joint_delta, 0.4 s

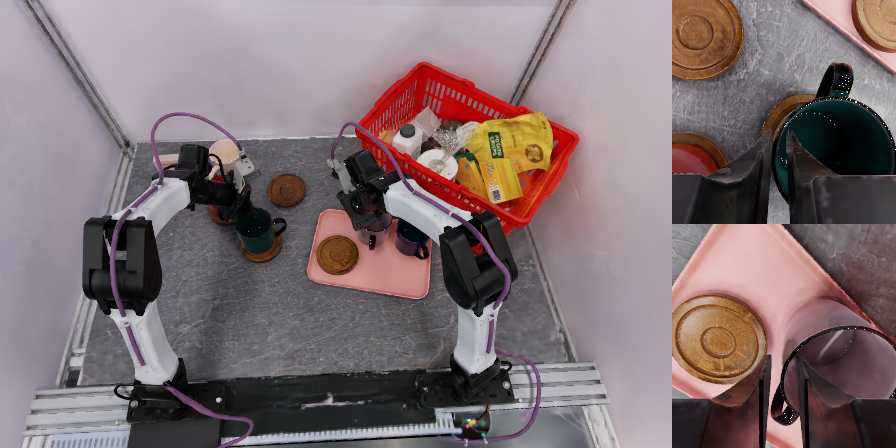R joints 27 111 84 -36 -1 -3, 389 -102 83, 38 22 -90, 51 -86 0, 19. L joints -5 114 82 -33 46 46, 427 159 98, 24 -74 -62, -91 -40 13, 10. Camera -138 -13 967, 51 -3 -86, -5 -100 1

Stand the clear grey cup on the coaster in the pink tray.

R501505502496502500481 L498506502502501504490
